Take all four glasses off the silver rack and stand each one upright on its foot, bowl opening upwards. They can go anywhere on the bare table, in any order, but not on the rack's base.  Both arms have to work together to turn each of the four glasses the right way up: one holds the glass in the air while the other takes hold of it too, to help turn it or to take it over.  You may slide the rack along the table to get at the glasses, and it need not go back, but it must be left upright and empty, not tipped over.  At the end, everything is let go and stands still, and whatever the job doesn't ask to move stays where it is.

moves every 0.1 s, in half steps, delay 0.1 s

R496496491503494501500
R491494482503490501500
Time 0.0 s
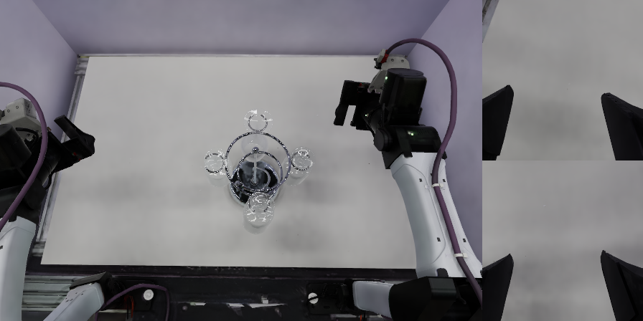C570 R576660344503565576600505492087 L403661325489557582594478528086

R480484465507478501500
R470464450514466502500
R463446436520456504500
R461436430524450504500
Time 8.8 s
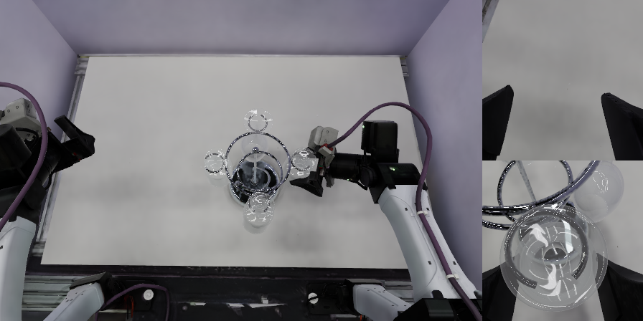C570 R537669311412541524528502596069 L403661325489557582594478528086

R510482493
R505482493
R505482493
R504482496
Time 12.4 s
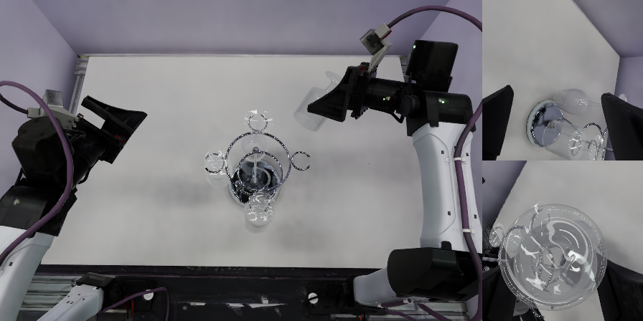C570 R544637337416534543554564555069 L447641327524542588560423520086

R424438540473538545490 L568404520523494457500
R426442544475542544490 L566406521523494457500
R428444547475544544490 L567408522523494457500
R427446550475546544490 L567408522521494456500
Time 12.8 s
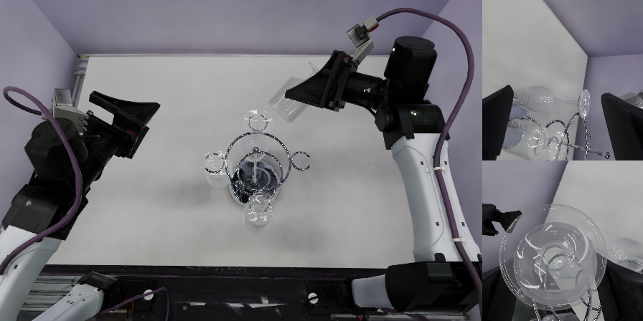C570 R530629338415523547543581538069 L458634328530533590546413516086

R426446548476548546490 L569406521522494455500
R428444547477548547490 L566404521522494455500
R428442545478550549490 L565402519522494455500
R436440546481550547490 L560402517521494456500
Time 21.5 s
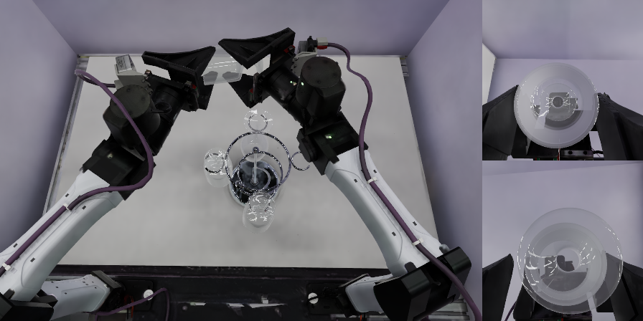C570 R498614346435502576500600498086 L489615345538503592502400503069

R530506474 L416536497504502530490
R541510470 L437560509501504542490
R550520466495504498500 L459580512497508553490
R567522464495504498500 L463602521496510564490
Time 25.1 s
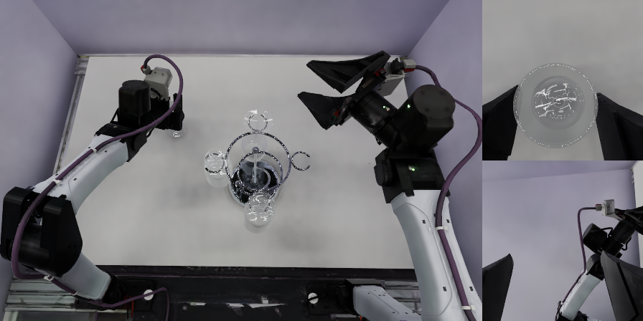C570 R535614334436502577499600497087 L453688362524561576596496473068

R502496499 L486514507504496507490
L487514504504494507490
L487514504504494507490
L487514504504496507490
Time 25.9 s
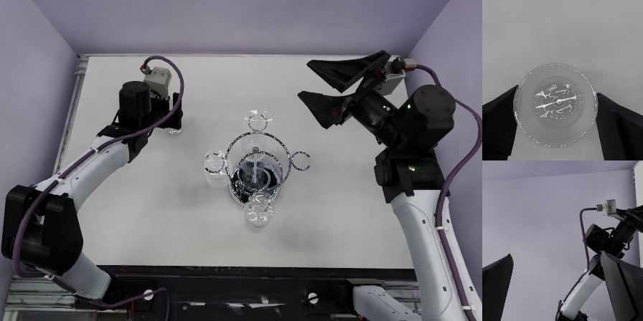C570 R535613334436501577499600498087 L452689364521558579597500475068

L498512492
L498512492
L498512492
L500512491
L498512492
L498512492
L496512493
L498512492
L499510494
L499510494
L499510494
L497510495
L499510494
L499510494
L499510494496500500519
L497510495496500500519
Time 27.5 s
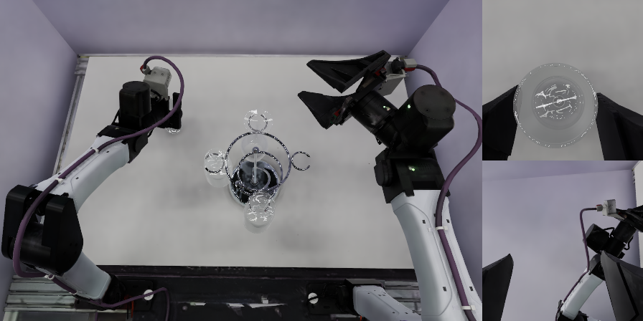C570 R535613334436501577499600498087 L451689364520558579597500475068

L499508494496500500517
L505482511507502496500
L510454524517502494500
L509450527519502493500
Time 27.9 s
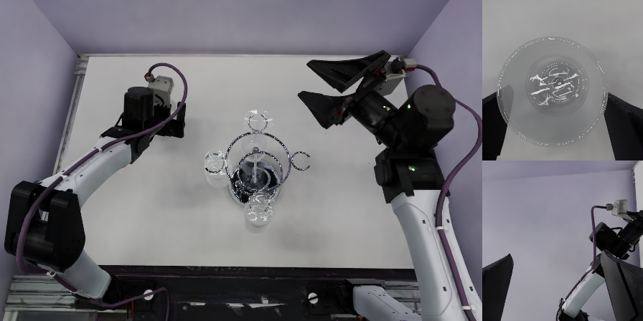C570 R535613334436501577499600498087 L450696359518567572597500475086

L511450526519502493500
L504442507517502494500
L498434483513500496500
L490414445512502496500
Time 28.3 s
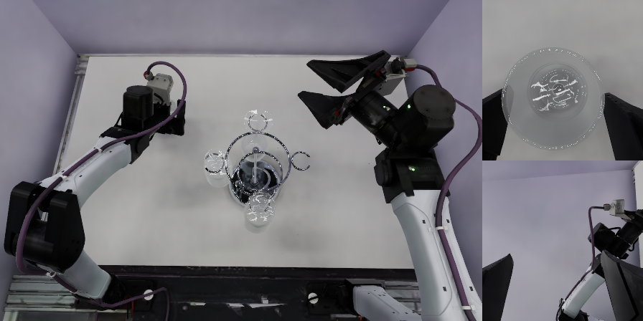C570 R535613334436501577499600498087 L451693361519563575597500475086

L482408411507502496500
L487404390504506496500
L497406383503508496500
L515418378500514496500
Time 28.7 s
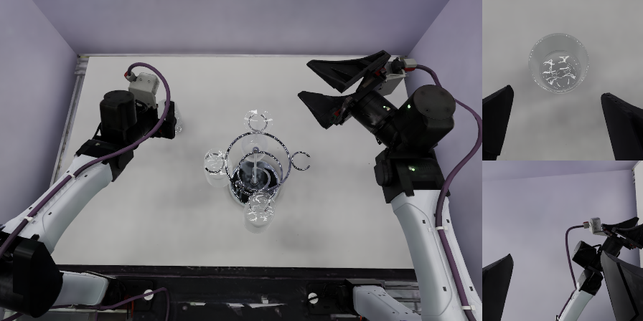C570 R535613334436501577499600498087 L448675351521554582597500475086

L530434373497516495500
L547450367496520496500
L555460365496520496500
L551476378493514495500
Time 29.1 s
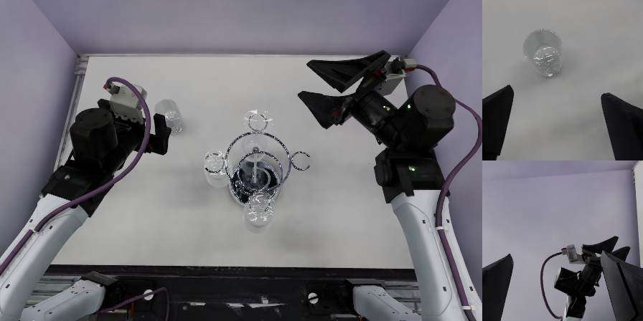C570 R535613334436501577499600498087 L452656334529545585595500468086

L544490395491508496500
L534502411490504498500
L520520436487500502500
L521520438487498502500
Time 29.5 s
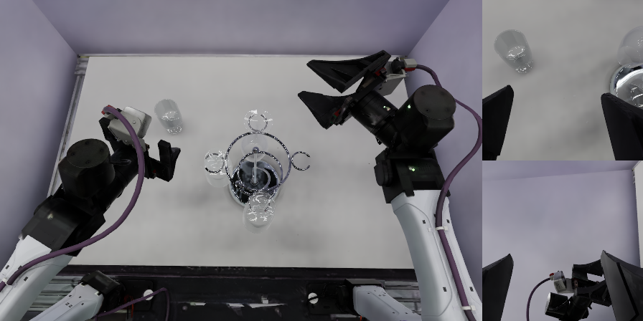C570 R535613334436501577499600498087 L461647318539539583591498458086

L524514436489498501500
L534508425493500499500
L523508439494498501500
L521506443496496500500
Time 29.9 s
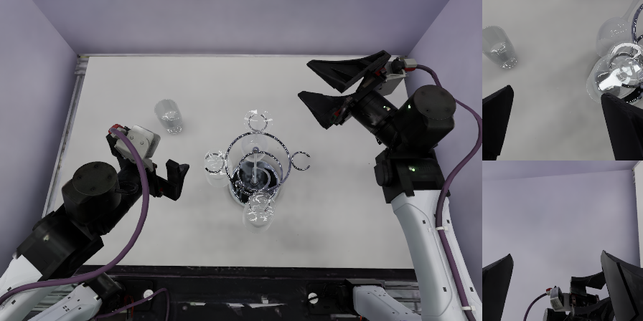C570 R535613334436501577499600498087 L467644308544537582589497454086

L523510444495494503500
L536508433496498502500
L525508447496496502500
L518500451498492501500
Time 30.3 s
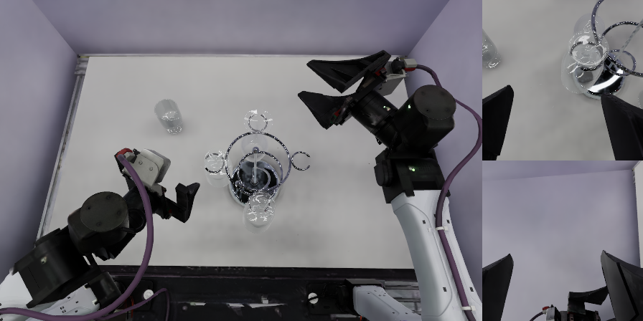C570 R535613334436501577499600498087 L474641297549535580586497449086

L520496450500490500500
L534490438500494500500
L527488451
L524484459503490496500
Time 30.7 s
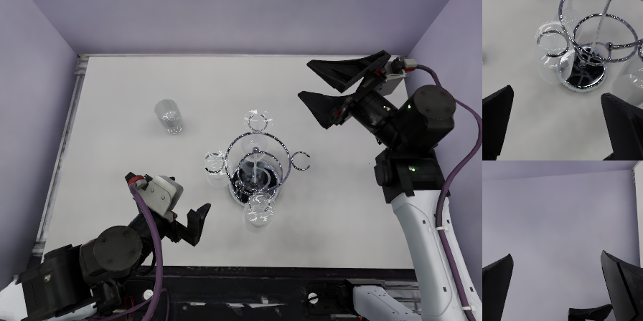C570 R535613334436501577499600498087 L480641289551534579584497446086

L527488455504490498500
L538488443504494500500
L531488455504494500500
L529486459504490498500
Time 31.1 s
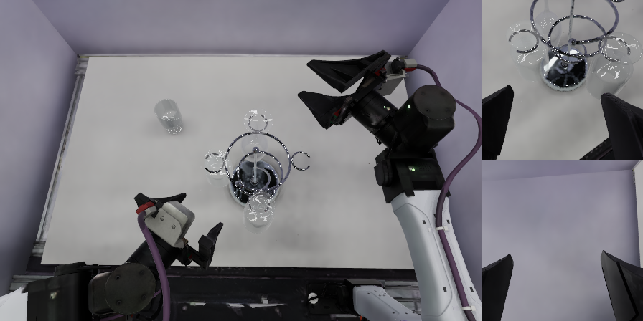C570 R535613334436501577499600498087 L487637278555530578582496443086

L528490457504490500500
L535484449505494497500
L533490454506494499500
L527504478504492500500
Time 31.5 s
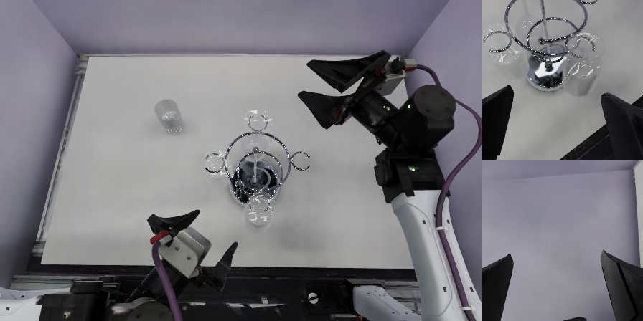C570 R535613334436501577499600498087 L494635269558527577581496441086

L523510493504490500500
L523512502504492498500
L524512499504494498500
L523514497
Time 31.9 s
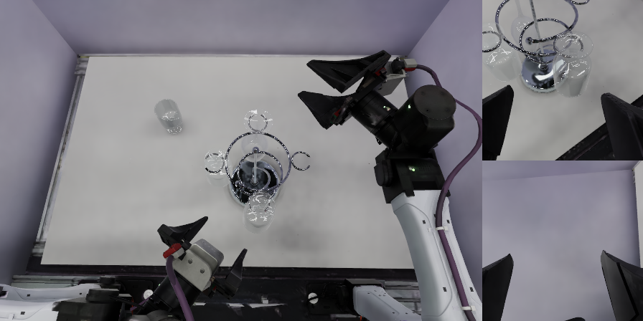C570 R535613334436501577499600498087 L498635267557525578582497442086

L521522496
L521526496503496505500
L519528497503498505500
L519528497503498505500
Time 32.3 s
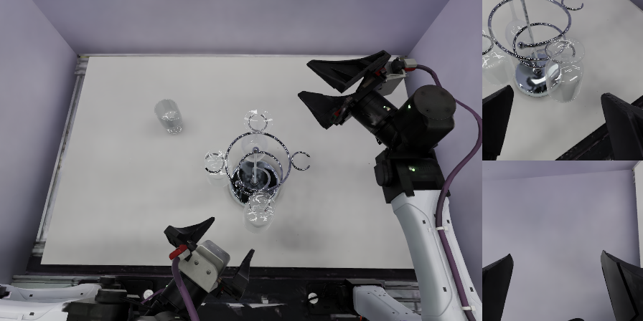C570 R535613334436501577499600498087 L501635267557523579582495443086

L513528498504498507500
L508526498504498507500
L504526498503498510500
L502526499503498510500
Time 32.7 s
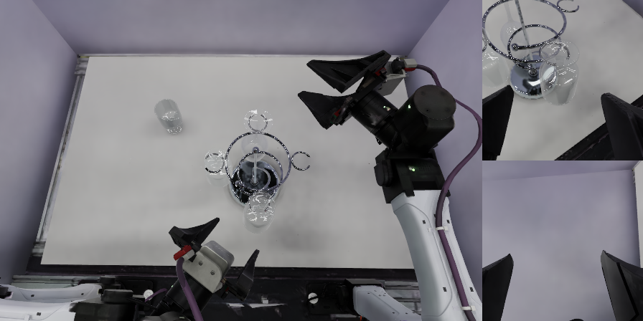C570 R535613334436501577499600498087 L503636267557522579582493443086

L501524497504498512500
L502524499504498512500
L499522498503498510500
L498518501502498508500
